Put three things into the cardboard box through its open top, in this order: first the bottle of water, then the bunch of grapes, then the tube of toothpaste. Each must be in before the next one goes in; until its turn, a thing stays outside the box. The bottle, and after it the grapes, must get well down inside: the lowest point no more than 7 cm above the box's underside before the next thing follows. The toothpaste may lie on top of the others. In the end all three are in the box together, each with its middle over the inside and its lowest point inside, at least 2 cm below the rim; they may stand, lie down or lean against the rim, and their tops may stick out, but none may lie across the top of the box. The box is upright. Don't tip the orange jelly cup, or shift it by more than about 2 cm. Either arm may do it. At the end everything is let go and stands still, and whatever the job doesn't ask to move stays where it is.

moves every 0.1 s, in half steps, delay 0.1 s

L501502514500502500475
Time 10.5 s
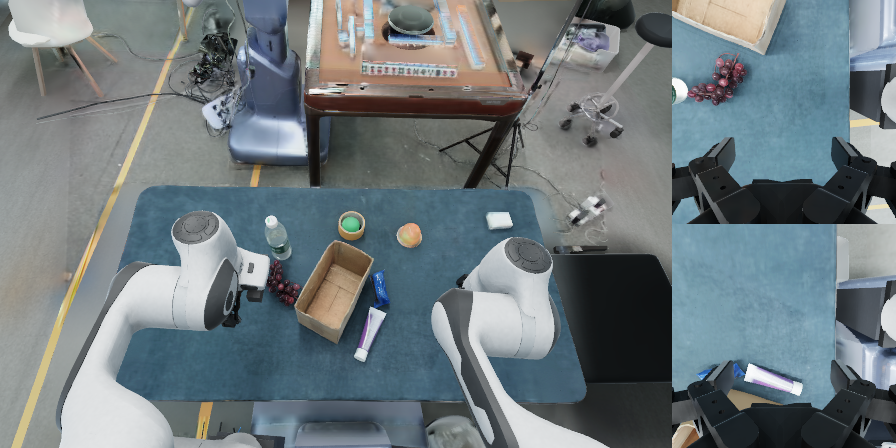C560 R576713311498600497493497400085e571625193 L452711319501600498493498400085e445625202

L503504528500504500475
L507512564500508500478
L512518595500514500487
L516526629498518500495
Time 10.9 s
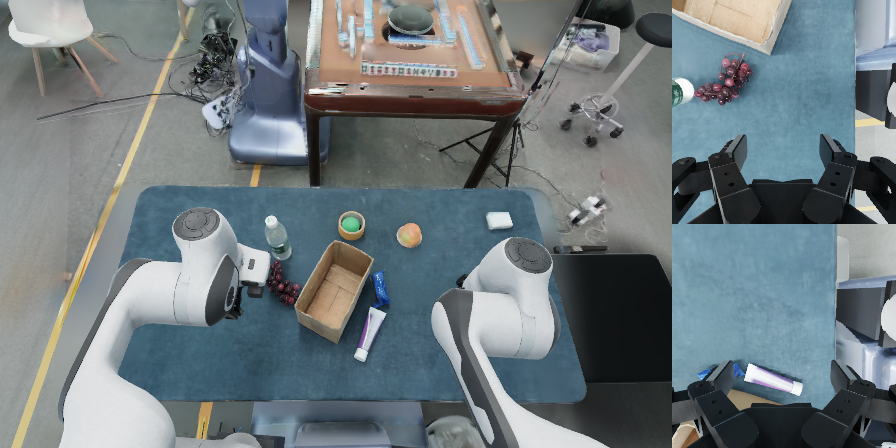C560 R576713311498600497493497400085e571625193 L453712326501600500491501400060e446622210

L519534653496522502500
L522538669496524502500
L522542677496526502500
L520542681496526502500
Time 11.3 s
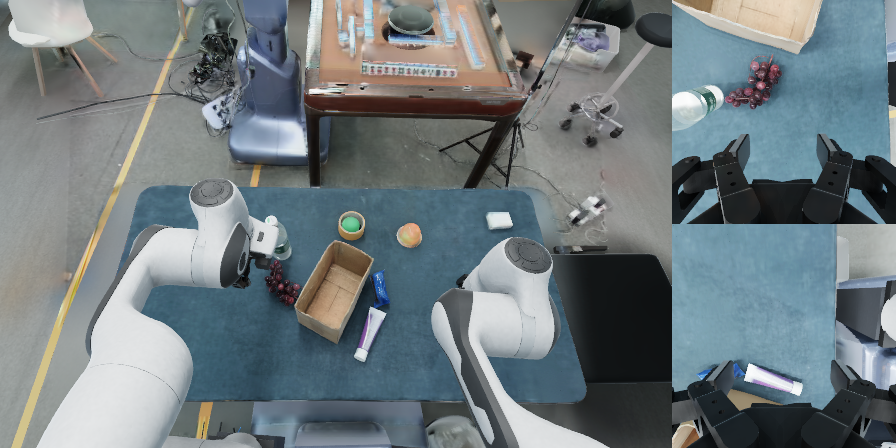C560 R576713311498600497493497400085e571625193 L456715348501600501480501402060e447618232

L518540681496526502500
L516538677496524502500
L516536673498524502500
L513530649498520502500
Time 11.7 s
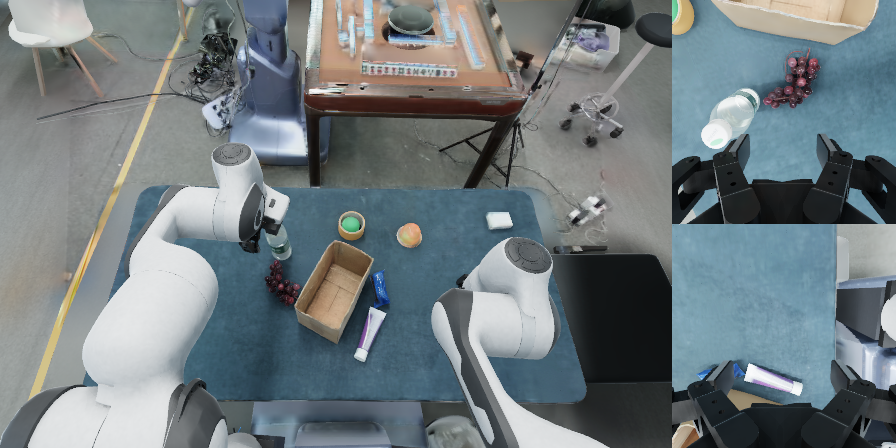C560 R576713311498600497493497400085e571625193 L458719369500600501471501404060e449619252

L512526625498518502500
L508520584496514502500
L506512554496510502500
L501506526496508502500
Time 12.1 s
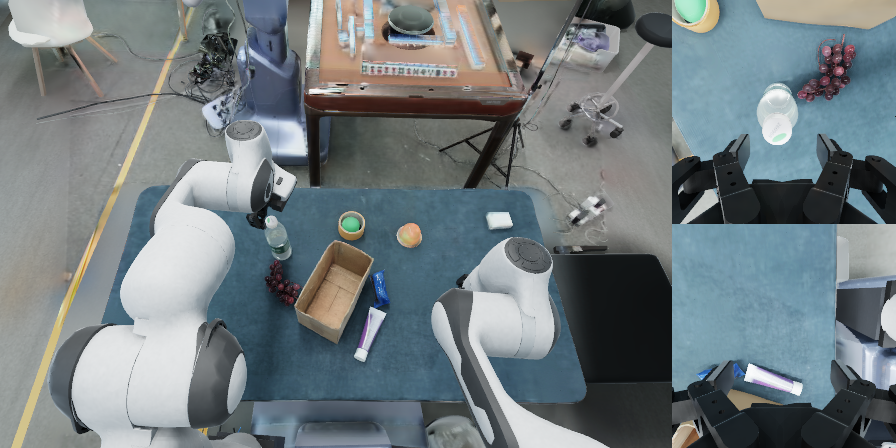C560 R576713311498600497493497400085e571625193 L460723385500600502465502406060e450624267

L500500510496506502500
L498498502496504502500
L498500498496504502500
L498502496494504502500
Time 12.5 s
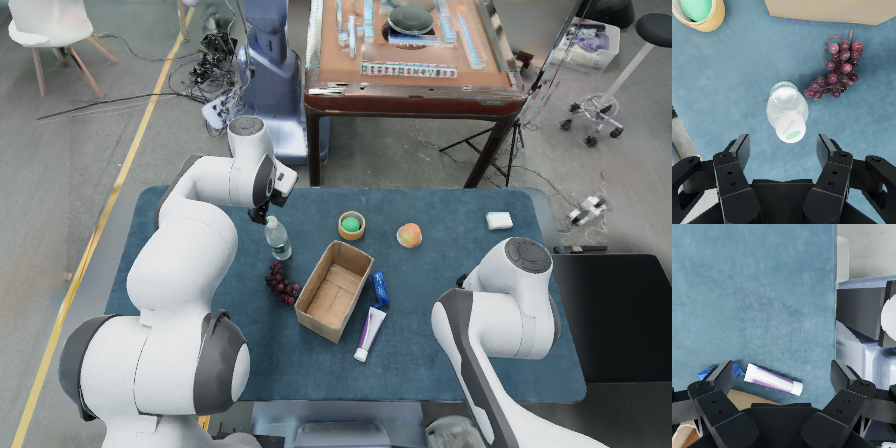C560 R576713311498600497493497400085e571625193 L460723386500600502465502406060e451625269

L498502496494504502500
hold
hold
hold
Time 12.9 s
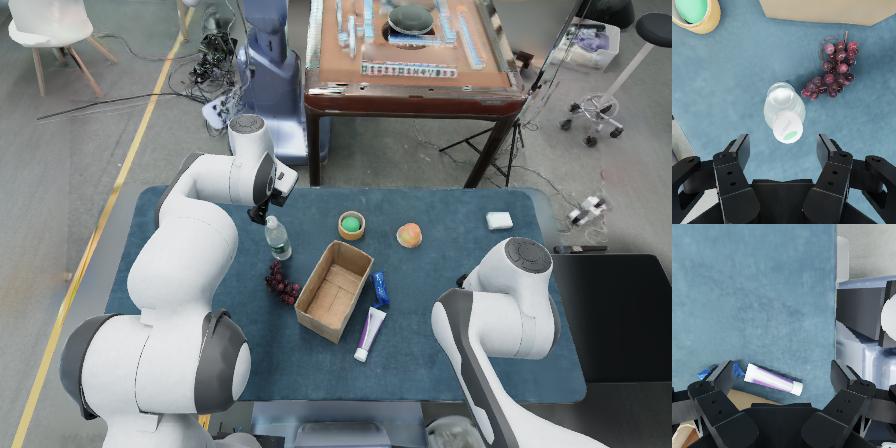C560 R576713311498600497493497400085e571625193 L460723385500600500463500407060e451625270

hold
hold
hold
hold
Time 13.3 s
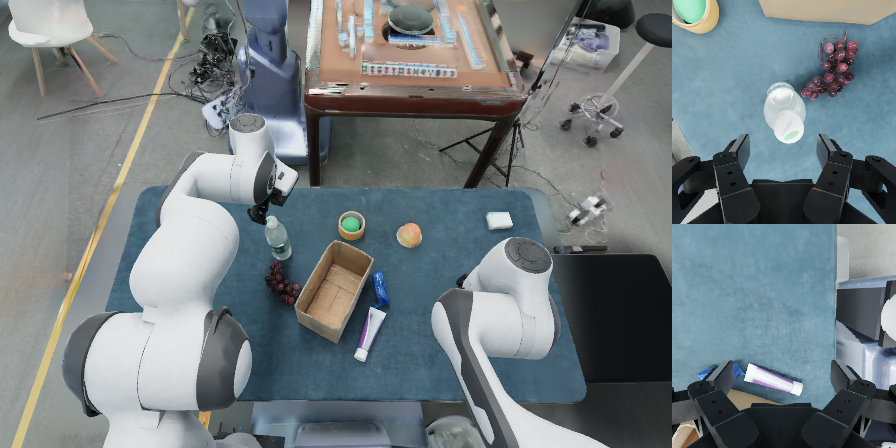C560 R576713311498600497493497400085e571625193 L460723386500600499463499407060e451625271

hold
L502516492
L505532488
L505550486
L505564486
L502562492
L502556494
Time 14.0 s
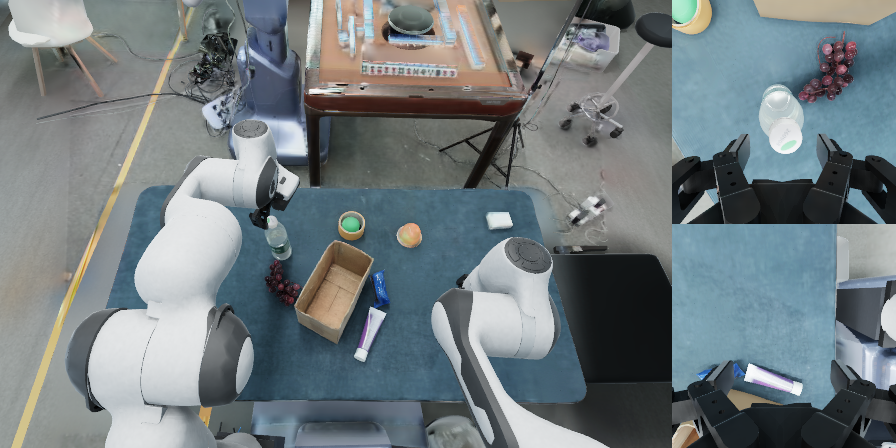C560 R576713311498600497493497400085e571625193 L461730384499600497462497407060e451626272

L500536496
L500520498506498498500
L500508498506498498500
L500504498506498498500
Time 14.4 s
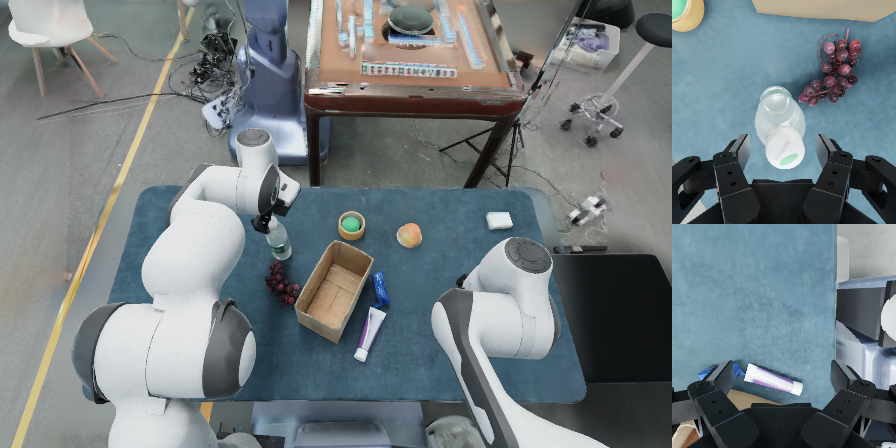C560 R576713311498600497493497400085e571625193 L461734384499600497462497407060e452627274

L500504498506498498500
L500504496506498498500
L500504494506498500460
L500502492504498500460
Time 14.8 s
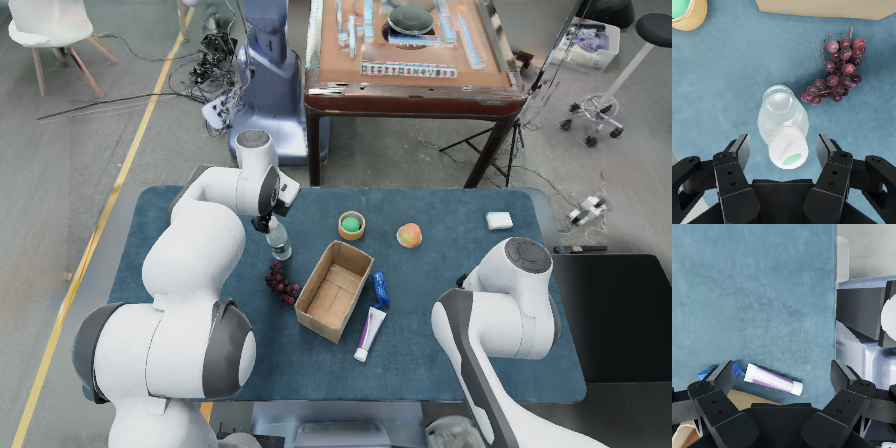C560 R576713311498600497493497400085e571625193 L461735385499600499462499407057e452627274

L500498492502498500460
L500494492500498500460
L500492496500498500461
L500494498500498500469
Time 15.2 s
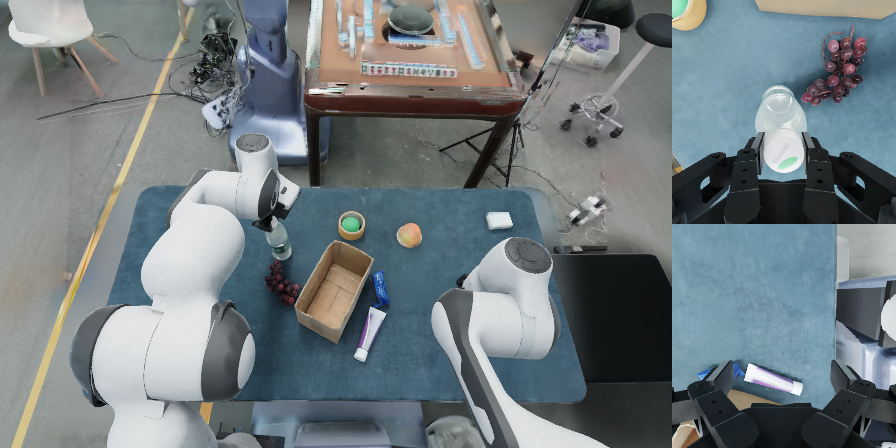C560 R576713311498600497493497400085e571625193 L461735384499600499463499407031e451627273

L502494500500498500469
L502494502500498500469
L502494502
L502494502
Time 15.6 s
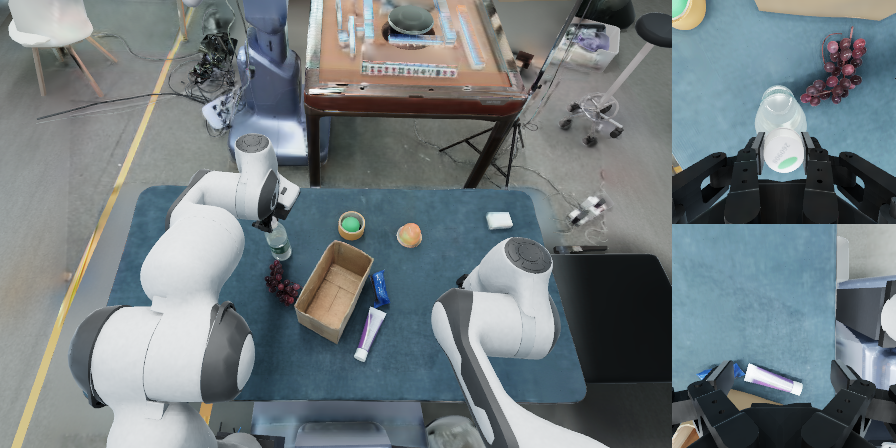C560 R576713311498600497493497400085e571625193 L461735384499600499463499407031e451626273

L502494502
L502494502
L502494502
L502496502
hold
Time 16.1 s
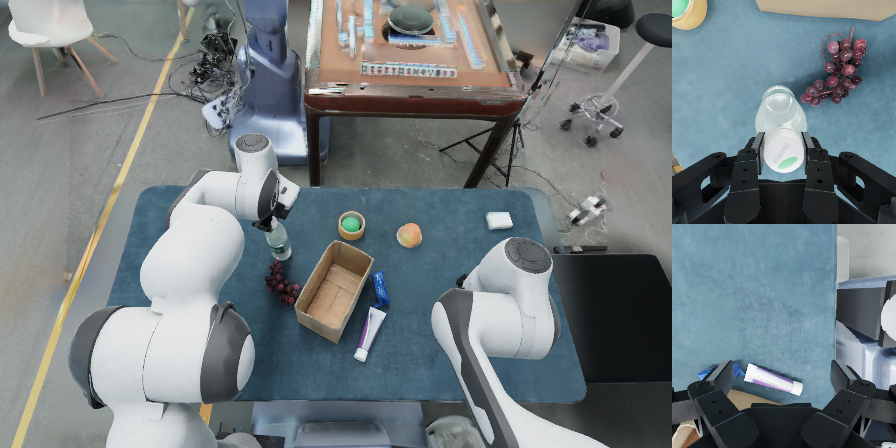C560 R576713311498600497493497400085e571625193 L461734384500600500464500407031e451626273

hold
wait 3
L498478500
L498458500
L510412496500506500490
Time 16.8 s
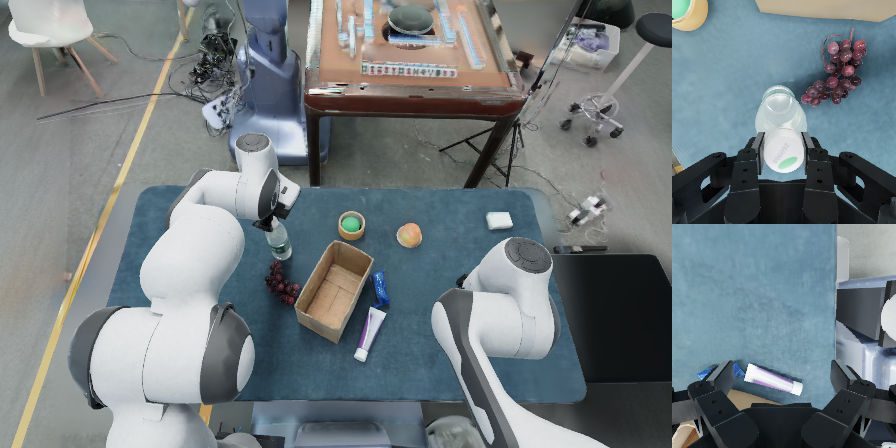C560 R576713311498600497493497400085e571625193 L461733384500600499463499407031e451626271

L520374493500510500490
L545348482500520500490
L563336473502528500490
L582340464502536500490
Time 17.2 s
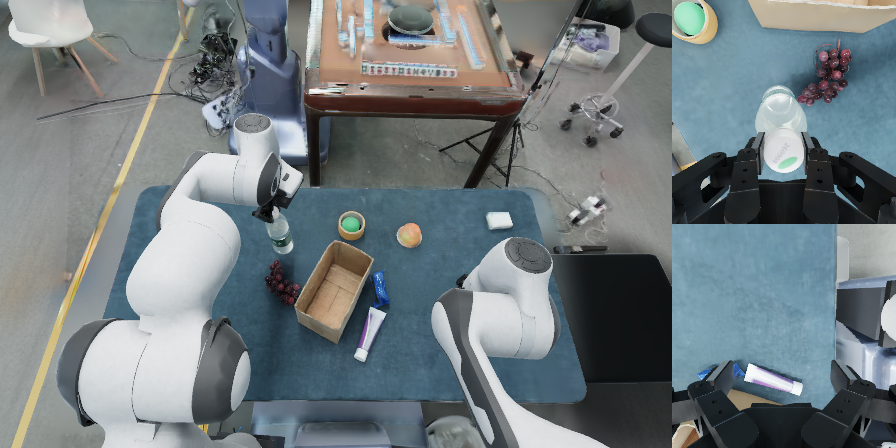C560 R576713311498600497493497400085e571625193 L466713382500600500459499409031e451623265

L592348458500538500490
L606366453500540500490
L614378453498540500490
L630408450498542500490
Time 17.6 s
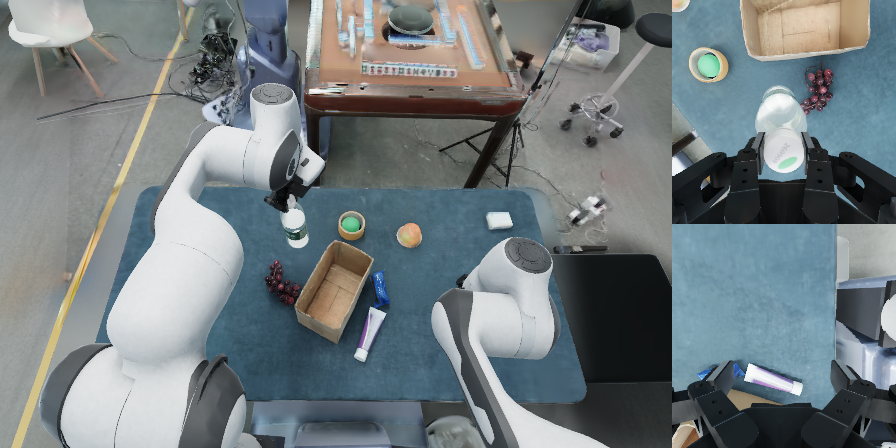C560 R576713311498600497493497400085e571625193 L484688372499600500443500418031e453620256

L641430446498542500490
L645474446498540500490
L640506448498538500490
L610528461498532500490
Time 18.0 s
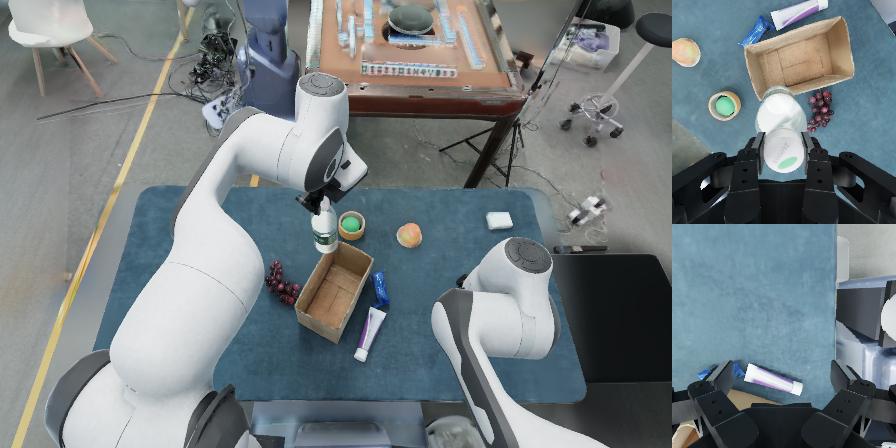C560 R576713311498600497493497400085e571625193 L506682362499600500429500429031e455619253

L581540474498524500490
L542536492498516498490
L518528507500510498490
L505520516502506496490
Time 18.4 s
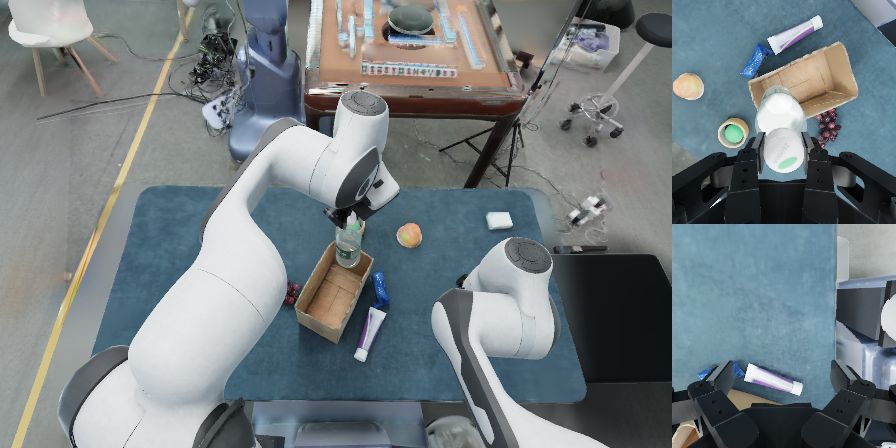C560 R576713311498600497493497400085e571625193 L513685358498600498425497434031e457619252

L505516518504506496490
L505514518504506496490
L503514518502506496490
L501512514502506498490
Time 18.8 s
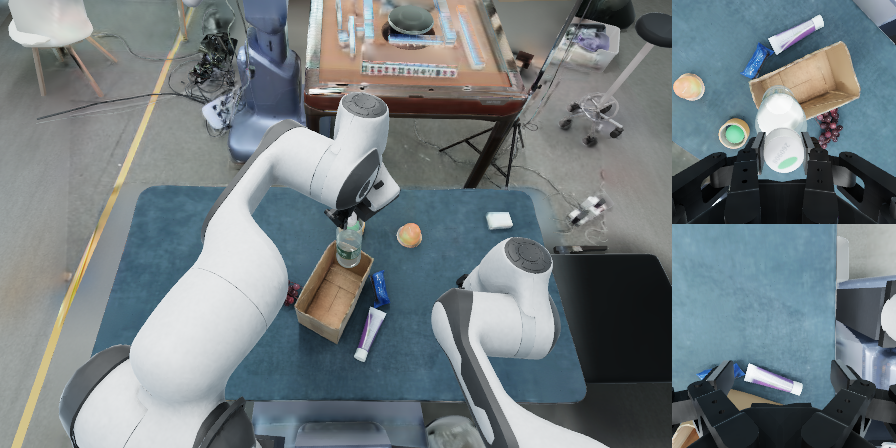C560 R576713311498600497493497400085e571625193 L513685359499600500424499435031e457620253

L502510510
L504506506
L506502500
L506498498
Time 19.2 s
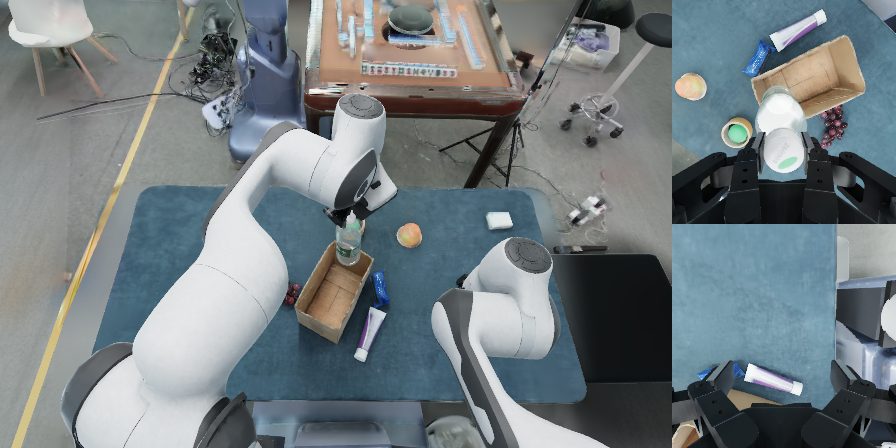C560 R576713311498600497493497400085e571625193 L513687361499600500423499436031e457620253

L504496498
L502496498
hold
L498496500
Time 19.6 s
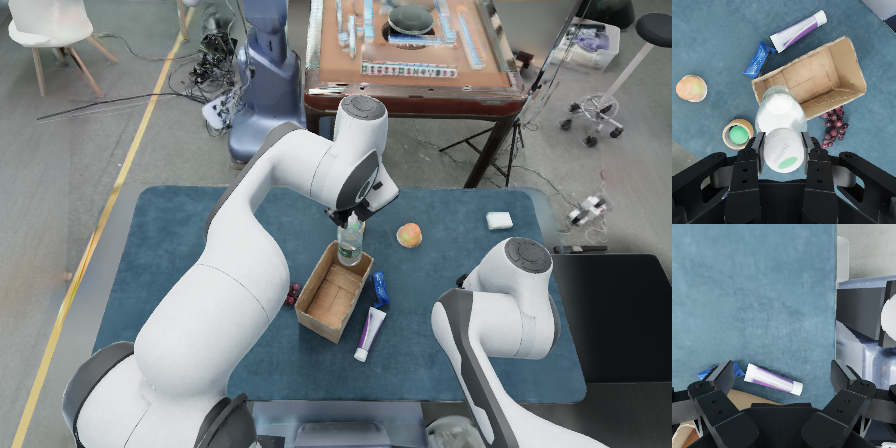C560 R576713311498600497493497400085e571625193 L514687360499600500423500436031e457620253

L498496500
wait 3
L500516498
L500536498
L498574498
L498610496
L496636494
L496648494
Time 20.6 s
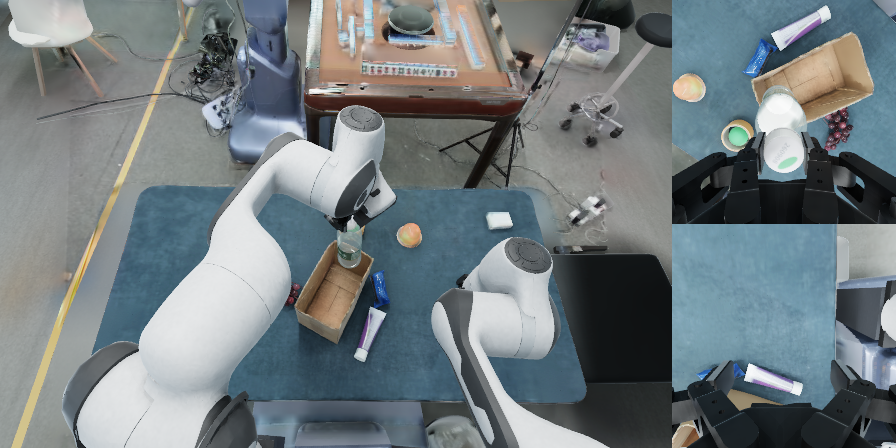C560 R576713311498600497493497400085e571625193 L514697361500600501423500436031e458620254

L496650494
L496646496
L496628496
L496612496
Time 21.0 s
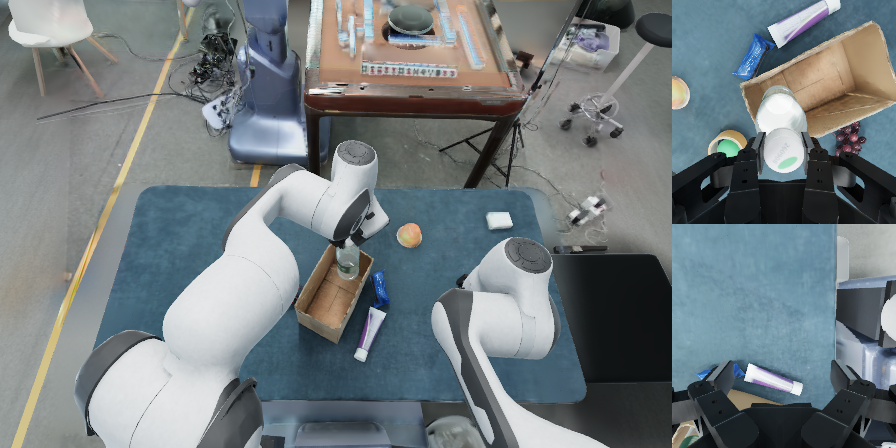C560 R576713311498600497493497400085e571625193 L514721361500600500423500436031e459621259

L496584496
L498564496
L498548496
L498540496
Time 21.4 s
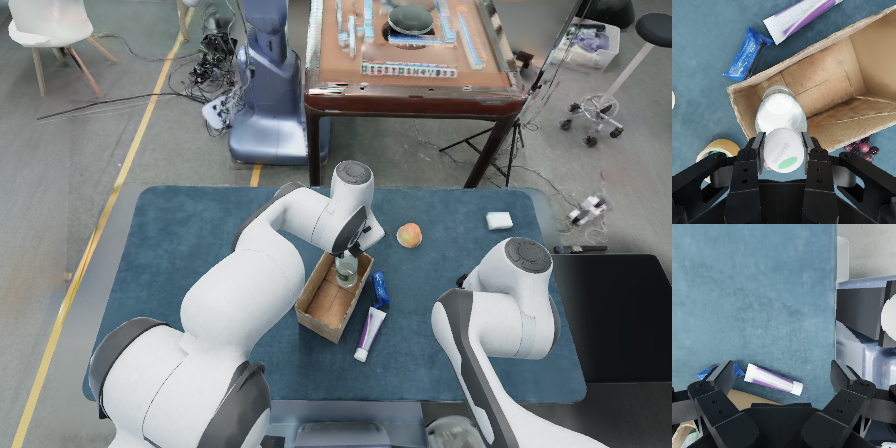C560 R576713311498600497493497400085e571625193 L514730361500600500422500437031e460623262

L498530496
L496522496
L496514496
L496510496
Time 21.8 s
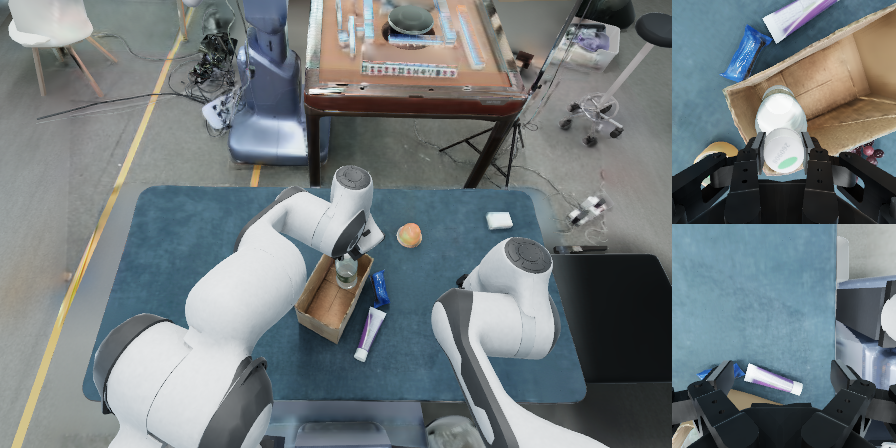C560 R576713311498600497493497400085e571625193 L514732361500600500422500437031e460623263

L496510496
L496510496
L498510496500496502525
L498508496500498500525
L500504498500498500525
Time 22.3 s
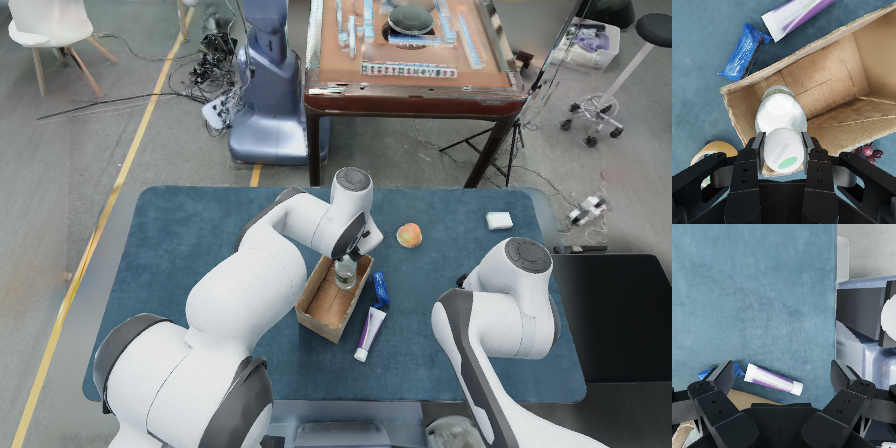C560 R576713311498600497493497400085e571625193 L514733360500600500423500436038e460623263

L500504498500500500518
L498504496498500500510
L498504496
L498504496
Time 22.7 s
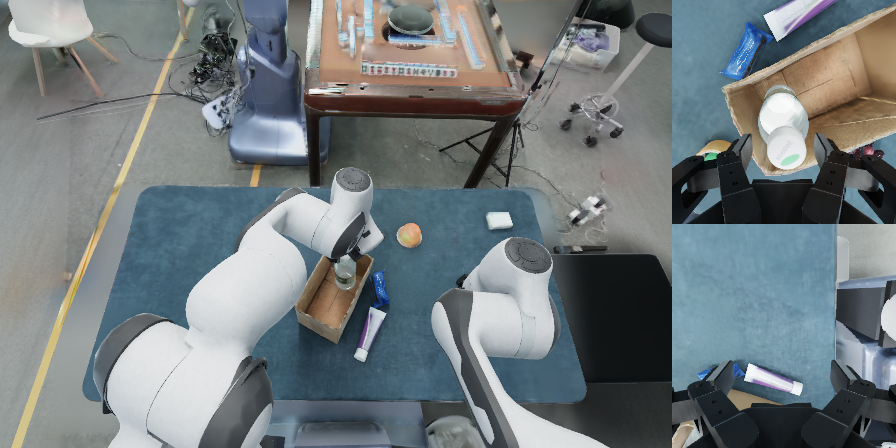C560 R576713311498600497493497400085e571625193 L514733361500600501423500436056e460623263

L498504496
L498504496
L498504496
hold
hold
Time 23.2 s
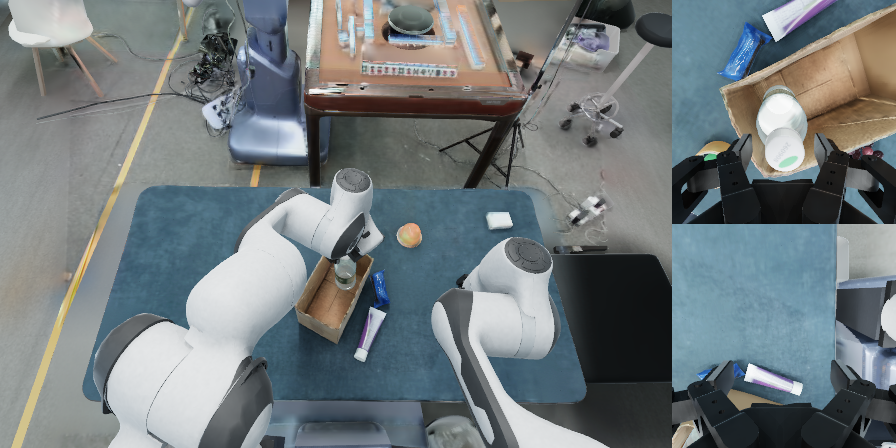C560 R576713311498600497493497400085e571625193 L513733360500600500423500436056e460623263

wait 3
L500482500
L502462500
L484428505496502500506
L465396510492504498506
L427426525480512493500
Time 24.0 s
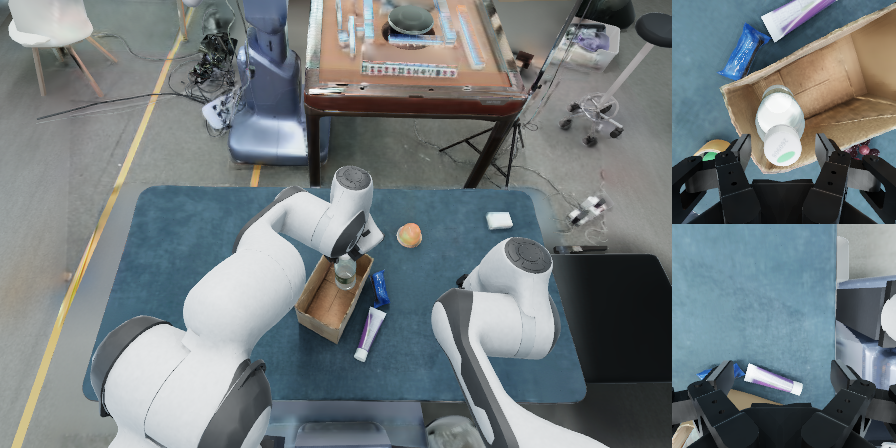C560 R576713311498600497493497400085e571625193 L511726360499600498423498437062e459622262

L392470537470520489500
L374534544461526484500
L376584548457528482500
L390614553455530478500
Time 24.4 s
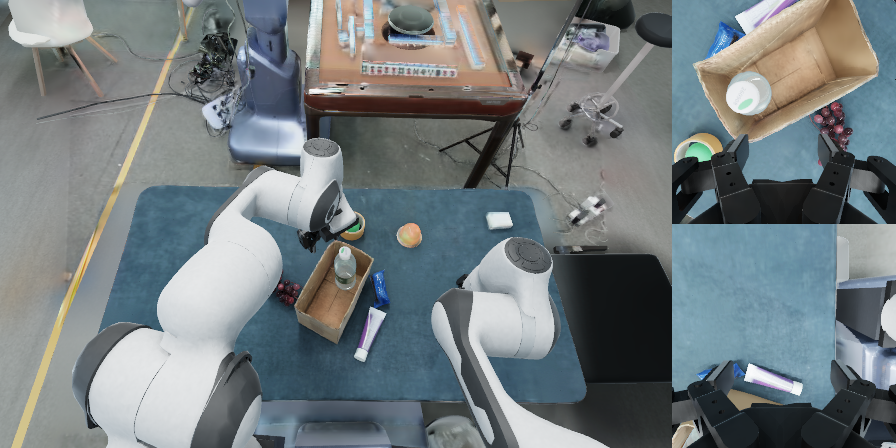C560 R576713311498600497493497400085e571625193 L493725364503599484417493444062e456624266

L403628554455530476500
L411628556455530474500
L413626558455530474500
L413622560457528472500
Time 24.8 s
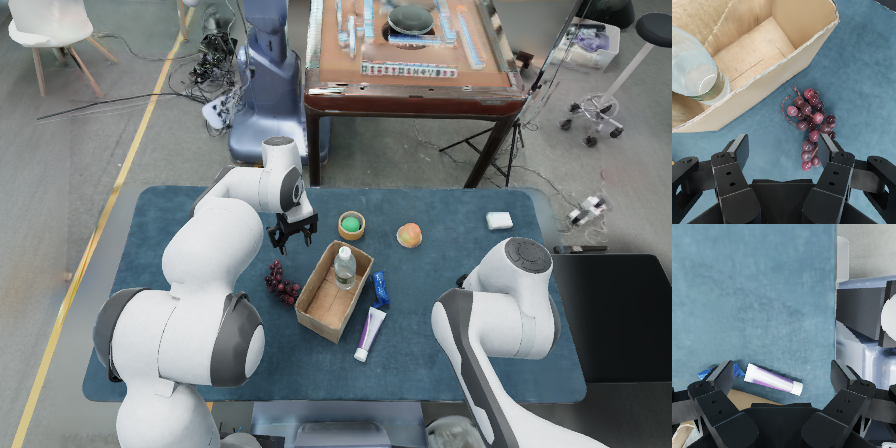C560 R576713311498600497493497400085e571625193 L473747368509591459409491460062e452636286

L413620564459528470500
L423608561463524470500
L433598557469520473500
L454572548477514479500
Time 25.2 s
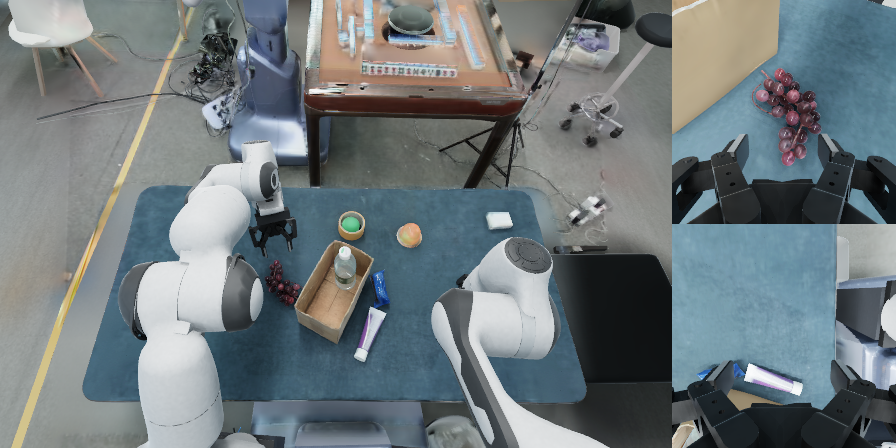C560 R576713311498600497493497400085e571625193 L460763373515581443405496470062e447653302

L472548541485512485500
L488522534490510490500
L499506526496508494500
L501498520498506496500
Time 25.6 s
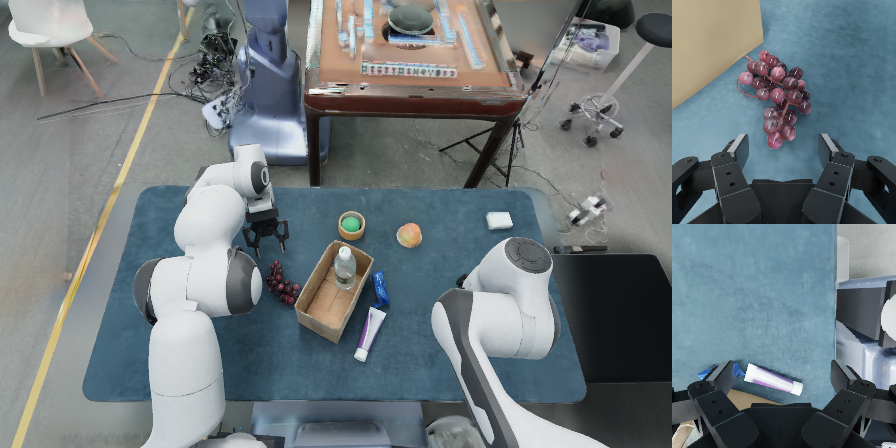C560 R576713311498600497493497400085e571625193 L458767376516577439404498472062e445663309

L501496514498504496500
L502498510498504496500
L502502508498504496500
L502506508
